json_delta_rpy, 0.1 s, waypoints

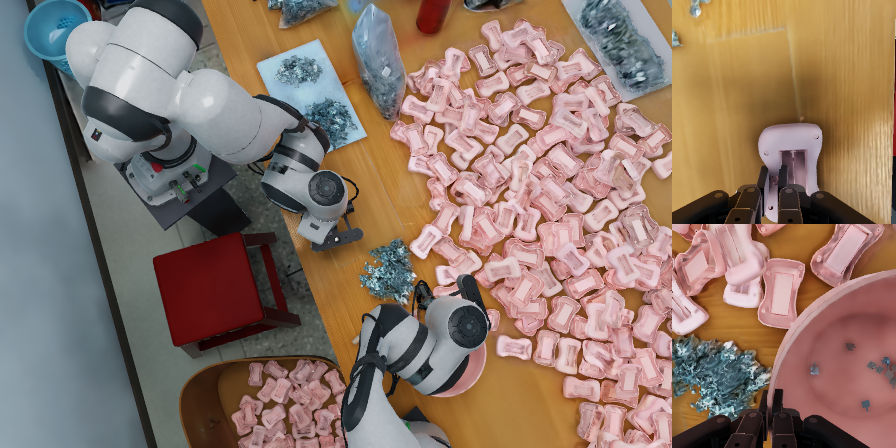R 208 -215 118, 3 10 -99, -34 -93 -10, 6. L 184 103 18, 0 1 -100, -92 38 0, 11. Camera 42 -102 1343, 11 14 -98, 77 -63 0

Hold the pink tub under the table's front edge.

{"right": {"position": {"x": -1.9, "y": -14.1, "z": -15.3}, "rotation": {"roll": -1.3, "pitch": -0.1, "yaw": 0.4}, "grip": 0.00}, "left": {"position": {"x": -0.3, "y": 0.6, "z": -0.4}, "grip": 0.00}}
